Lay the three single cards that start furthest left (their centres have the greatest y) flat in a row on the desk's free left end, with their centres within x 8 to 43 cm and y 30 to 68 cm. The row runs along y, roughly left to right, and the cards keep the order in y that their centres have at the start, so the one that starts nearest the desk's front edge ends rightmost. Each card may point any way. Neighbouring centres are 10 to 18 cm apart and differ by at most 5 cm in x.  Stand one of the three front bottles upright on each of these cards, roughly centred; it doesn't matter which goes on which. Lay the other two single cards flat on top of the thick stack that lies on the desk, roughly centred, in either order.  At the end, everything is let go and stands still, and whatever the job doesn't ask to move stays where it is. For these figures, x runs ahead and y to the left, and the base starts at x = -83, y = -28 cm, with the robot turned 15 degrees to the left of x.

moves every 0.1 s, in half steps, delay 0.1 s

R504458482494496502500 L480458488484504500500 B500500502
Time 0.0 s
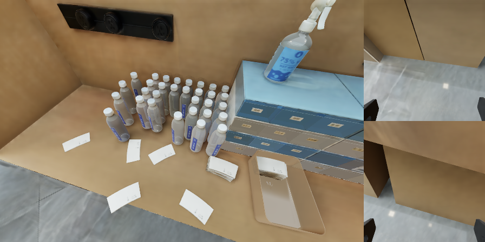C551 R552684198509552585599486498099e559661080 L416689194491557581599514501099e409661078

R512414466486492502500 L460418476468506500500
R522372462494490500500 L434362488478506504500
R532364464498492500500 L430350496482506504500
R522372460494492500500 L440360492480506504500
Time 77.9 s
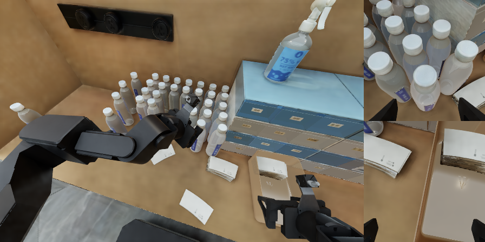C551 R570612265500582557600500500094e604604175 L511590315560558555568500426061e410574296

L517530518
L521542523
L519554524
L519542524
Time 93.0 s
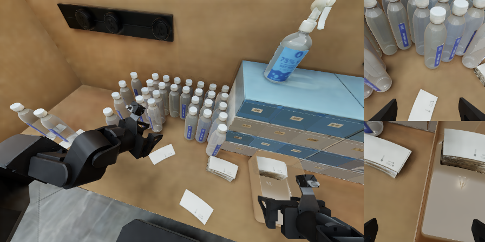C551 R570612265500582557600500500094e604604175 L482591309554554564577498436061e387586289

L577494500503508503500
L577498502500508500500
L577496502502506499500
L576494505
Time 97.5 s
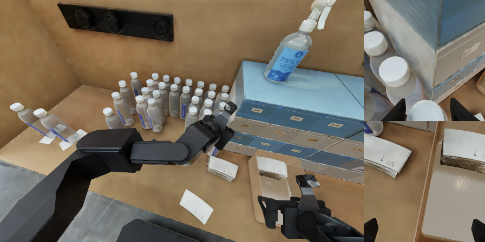C551 R570612265500582557600500500094e604604175 L539598319563552558567502426044e436588294

L498510501
L498510501
L498506501498500499467
L498500501498500501467
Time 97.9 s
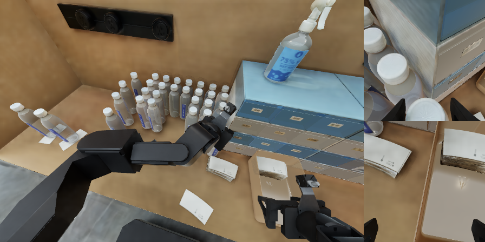C551 R570612265500582557600500500094e604604175 L539599319563553557567500426032e436588294

L499500502500500500481
L499498502500500500482
L497500503500500500482
L499490502503500497490
L501482504505500495490
L502466501
L501450502
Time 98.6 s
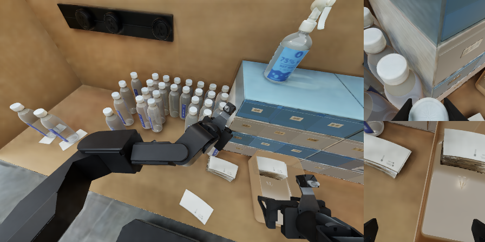C551 R570612265500582557600500500094e604604175 L539599319563553557567500426031e436588294

L501434502
L503412503505500497490
L505426503505500497490
L508454498505500497490e508486500
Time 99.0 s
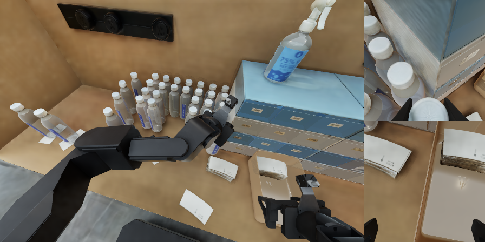C551 R570612265500582557600500500094e604604175 L539590320562553557568500426031e436585295

L507480494e508502498
L507482496503502495490
L506486498
L504482499
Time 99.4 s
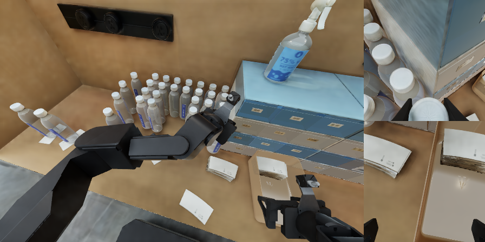C551 R570612265500582557600500500094e604604175 L539590320563553557567500426031e437584295

L503486497
L503488497
L503488497
L502490499
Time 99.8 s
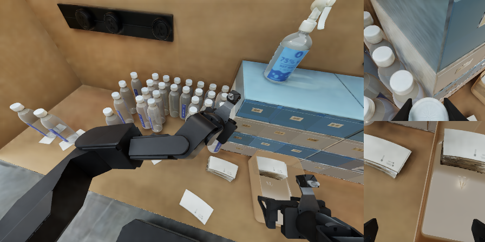C551 R570612265500582557600500500094e604604175 L539589320563553557567499426031e437584295

L502492499
L502494499
hold
hold
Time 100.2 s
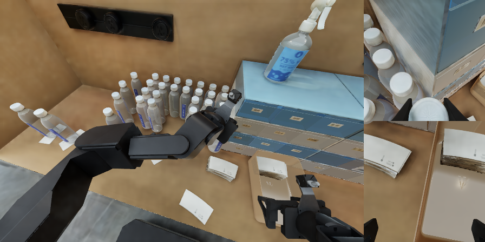C551 R570612265500582557600500500094e604604175 L539588319563552557567500426031e437584295

hold
L482500496
L464500491
L442500484502498499490
L422502486502494499490
L419508482
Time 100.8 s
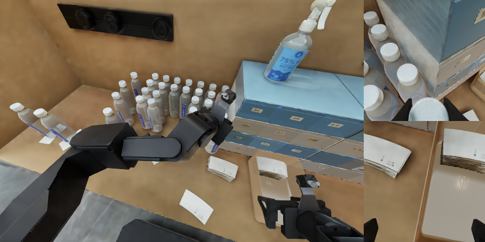C551 R570612265500582557600500500094e604604175 L531586318562552559569499428031e431583295

L425514474501498502490
L425516474
L426518472501498502490
L421516475
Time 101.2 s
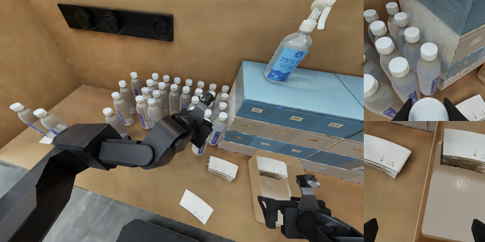C551 R570612265500582557600500500094e604604175 L517586314560551561572499430031e419583296

L425518474499498502490
L423518475
L425516476
L421516475
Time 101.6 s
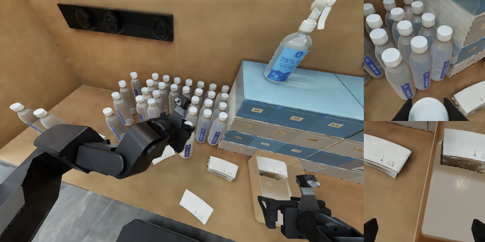C551 R570612265500582557600500500094e604604175 L503586311559552562572500431031e407584295

L420512478
L421512475
L421514475
L422514473e418500470
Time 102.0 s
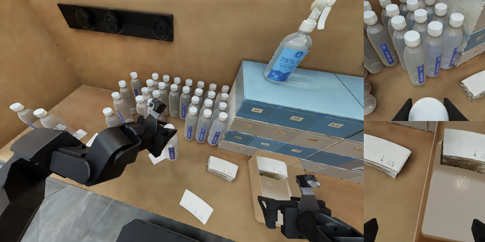C551 R570612265500582557600500500094e604604175 L489586308559551563573500431031e393584291

L423514475e417500466
L421510475
L422510477499498502490
L420514480497494503490
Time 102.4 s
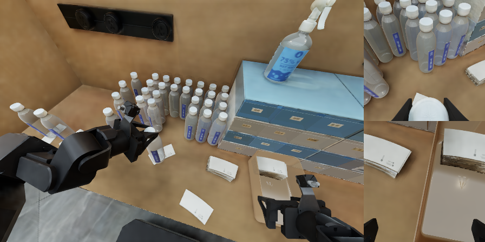C551 R570612265500582557600500500094e604604175 L475585304559551563573500432031e379584285

L423518481497492503490
L423516490496488501490
L420518494496486501490
L421518507499484502490
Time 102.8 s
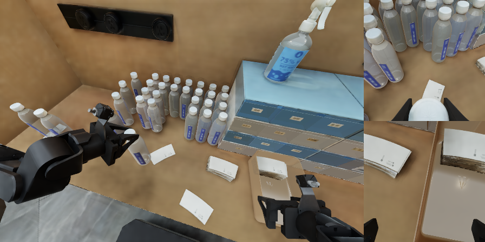C551 R570612265500582557600500500094e604604175 L461586303554551567578500438031e366584276

L420520511497484503490
L424520516497484503490
L423518521497484503490
L423520522495484503490
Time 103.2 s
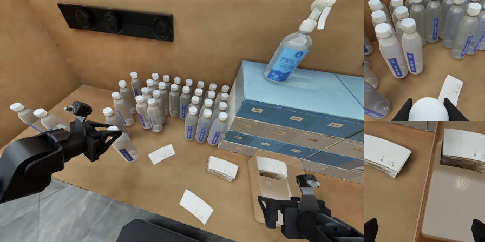C551 R570612265500582557600500500094e604604175 L447587306548551572583500445031e354584266

L418518528496482501490
L418522532494482502490e450502430
L414522533495484503490e453498432
L418520534494486502490
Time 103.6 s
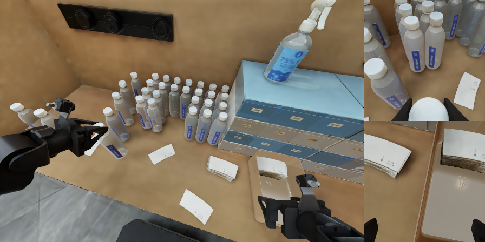C551 R570612265500582557600500500094e604604175 L435589311543551574587499450031e345582254

L410520534495482503490
L412516534497484503490
L413518531495486503490
L409520532495484505490
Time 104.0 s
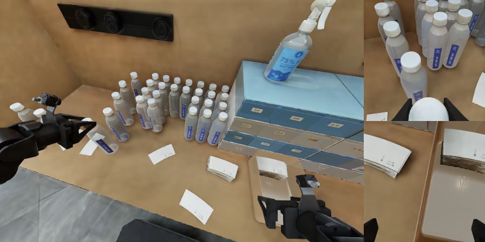C551 R570612265500582557600500500094e604604175 L421590316539551577589499455031e339577242

L409520532495484503490
L415518529495488503490
L418516526497488505490
L426518524495490503490
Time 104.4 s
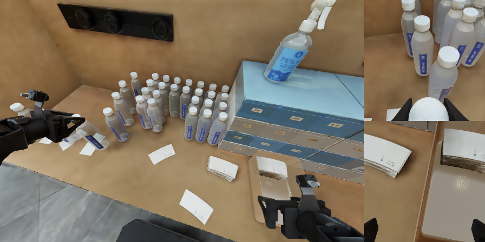C551 R570612265500582557600500500094e604604175 L409591322535551578591499460031e335570233

L433518520495492503490
L437518519495492503490
L442522515493492504490
L451522511495492503490
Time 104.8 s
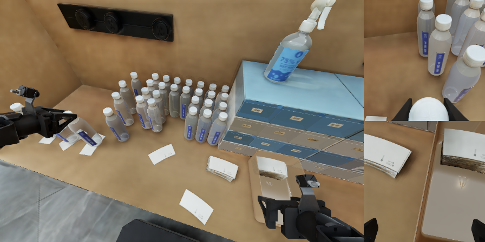C551 R570612265500582557600500500094e604604175 L400591325534551579592499460031e334565229

L462526506495494503490
L469532502493496504490
L473532501493496504490
L473526501495494503490
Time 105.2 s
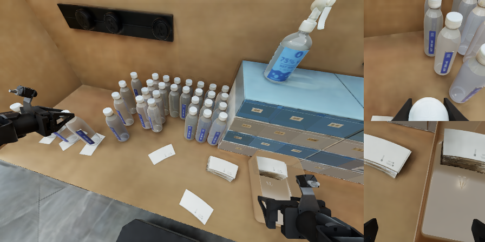C551 R570612265500582557600500500094e604604175 L398594327534551579592499461031e334563228

L477526498495494503490
L479530497495496503490
L481532497495496503490
L479526497493496504490
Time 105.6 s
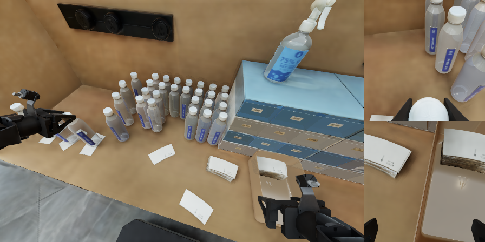C551 R570612265500582557600500500094e604604175 L398596327534551579592499461031e334563228

L481518497495496503490
L479516499495496503490
L481516497495496503490
L481516497495494503490
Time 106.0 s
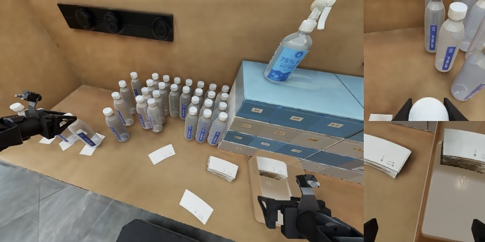C551 R570612265500582557600500500094e604604175 L397597327534552578592499460031e334563228

L481514497495496503490
L489510497
L492508500
L496504499
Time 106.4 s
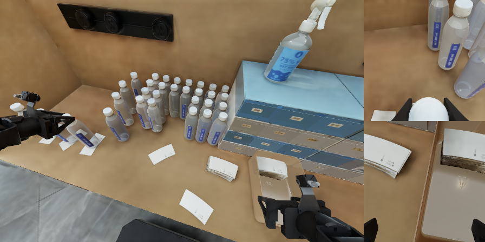C551 R570612265500582557600500500094e604604175 L395598326533553578592499462031e334562227

hold
hold
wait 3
R477512500491488498500 L500504500
R452522498485474498500 L500506500
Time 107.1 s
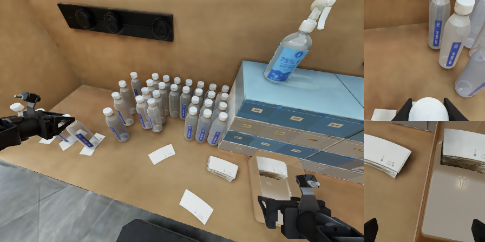C551 R569613264499584555600499502094e605603177 L395598326532553578593499462031e334562227

R438524500483468498500 L500504500500500500532
R440522501483470498500e511460541 L500504500500500500532
R440522499482470496500e510456547 L493492481498500501524
R446522498481472493500 L486480462498500501505
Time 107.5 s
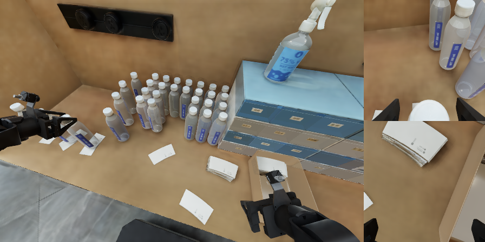C551 R555618264488590542597501525094e606599185 L394597326533552579593498463061e334559225

R445524496481470493500 L489470449499504504500
R440524499484468494500 L509476442497510503500
R438524502483470492500e496460571 L532484442498516501500
R441524503483470490500e493456576 L541482444501520502500
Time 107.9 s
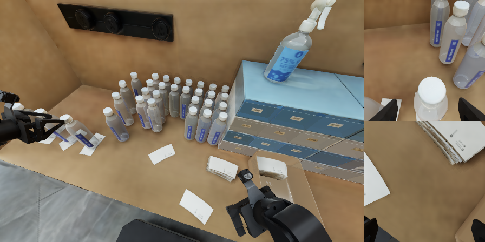C551 R544623263486595528589500545094e606593196 L392591317534553578592500460061e335550217

R445522502485470490500 L551486449498524501500
R440526501483470490500 L556490452498526499500
R438528502483470490500e476462587 L540496471499516498500
R443524505486470487500 L519500485500506500500
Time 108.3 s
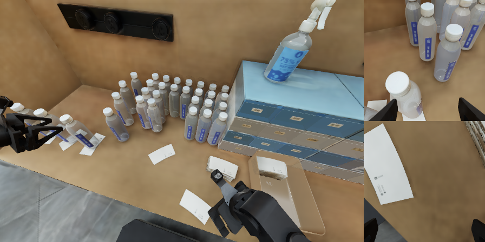C551 R532628262488598514577500563094e603586210 L399588310544553573586500448061e335546213

R470514504492484492500 L512504491
R470514504492486494500e478470551 L512504491
R472514503493484489500e475460554 L512504491
R469512506494480487500 L512504491
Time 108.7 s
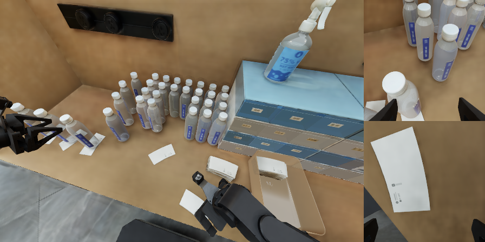C551 R525632262494600506569500573094e599582222 L399588310544553572586500448061e335546212

R474508503495488495500 L509504494
R484508502495492495500e482468532 L505502497
R487506506497492495500e480456532 L503502497
R487504507498492492500
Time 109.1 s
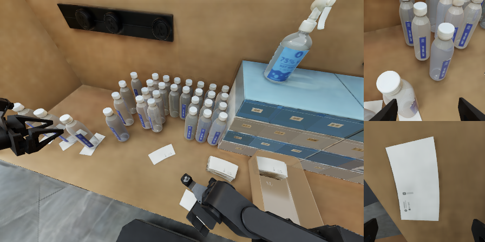C551 R520633262497600502562500579094e594577230 L400589309545553572585499447061e335546212

R483506505497492495500
R486508502497492495500e479466528
R487506506499494496500e477454529
R493502506500494492500
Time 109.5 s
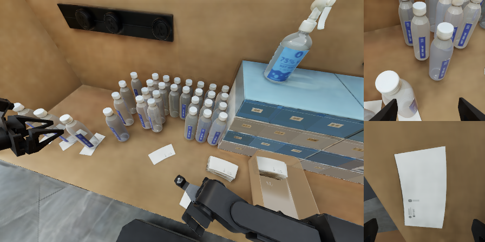C551 R517635262499600501557500582094e591572235 L400589309545553572585499447061e335546212

R493504504497496495500
R495504503e485476514
R499500504e492474508
R504496507
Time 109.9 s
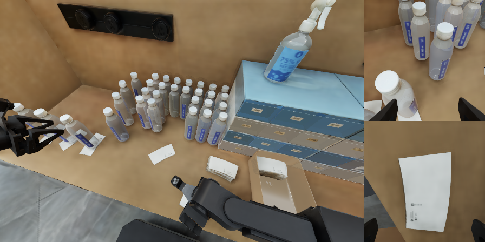C551 R516635262500600499555500583094e588568238 L400589309545553572585499447061e335546212

R499498504
hold
hold
hold
hold
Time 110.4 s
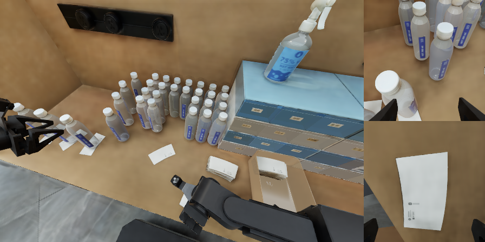C551 R516635262501600499555500583094e588567238 L400589309545553572585499447061e335546212

hold
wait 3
R500520500
R500540500
R501552496e487504514
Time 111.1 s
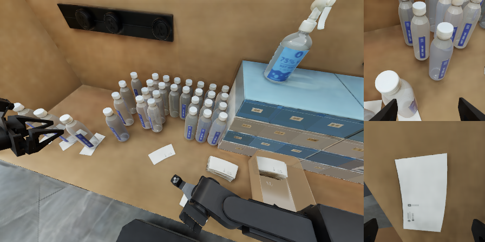C551 R516637263501600501556499583094e587567239 L400589309545553572585499447061e335546212

R499558488496498501500e486504516
R504540491
R502518501
R501516502
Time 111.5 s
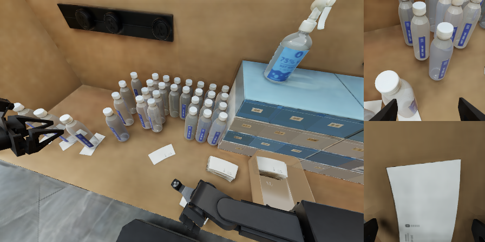C551 R516645262500600499556500583094e585567241 L400589309545553572585499447061e335546212

R499520498e490492511
R498516494500500500495e490492509
R502514493497500497495
R502512493498500499490
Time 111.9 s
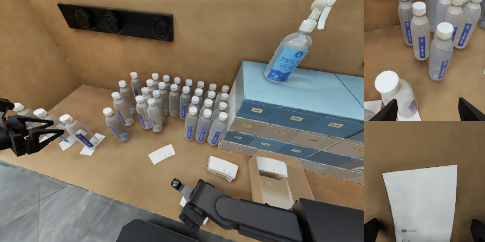C551 R515645262500600501555500584090e584566242 L401589309545553572585499447061e335546212

R505512497498502499490
R505512497498502499490
R508512500499502498490
R508512500499502498490
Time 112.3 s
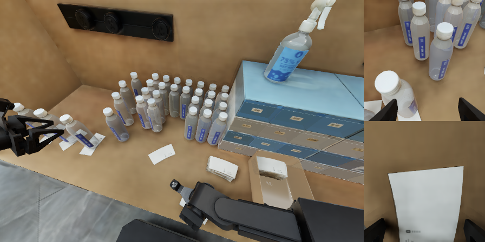C551 R514645262500600500554500584074e584566243 L401589309545553572585499447061e335546212

R508512500499504498490
R509512502499504498490
R509512502498502499490
R509512504499504498490
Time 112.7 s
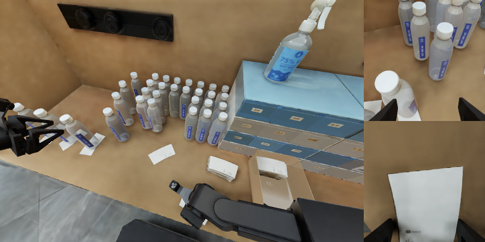C551 R514645261500600500553500585060e583566243 L401589309545553572585499447061e335546212

R509512504499504498490
R509512502499504498495
R509512502499504498495
R507486502500504500495
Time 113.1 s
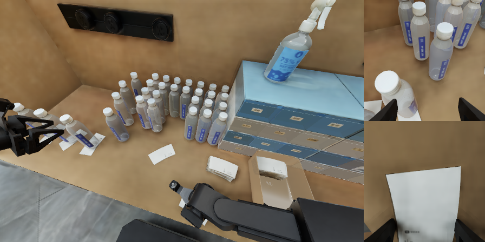C551 R514645261500600500554500584059e584565243 L401589309545553572585499447061e335546212

R507460502500504500505
R505438503
R500424508
R496450499e501454487
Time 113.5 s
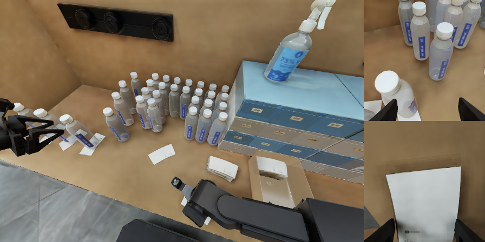C551 R516638263502600499557500582059e584561241 L401589309545553572585499447061e335546212

R497478495e498472494
R501494489
R496500486
R496498486
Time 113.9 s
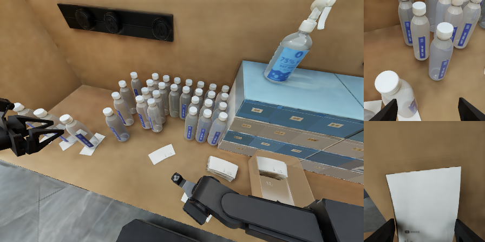C551 R516635264500600501557499582059e584556240 L401589309545553572585499447061e335546212

R496498486
R497500490
R499500496
hold
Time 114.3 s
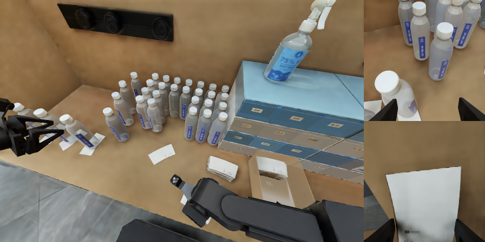C551 R515634262500600501555499583059e585557240 L401589309545553572585499447061e335546212

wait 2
R518498520498496501500
R534498541498490501500
R552498569503498497500
R555496574505500497500e503476489
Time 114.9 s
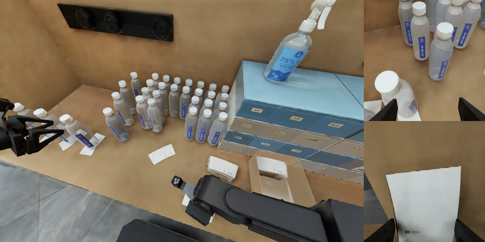C551 R519635265499600497547503588059e586556238 L401589309545553572585499447061e335546212

R553496573505498497500e498474492
R556494572505500497500
R554496572504500499500
R558496571503498497500
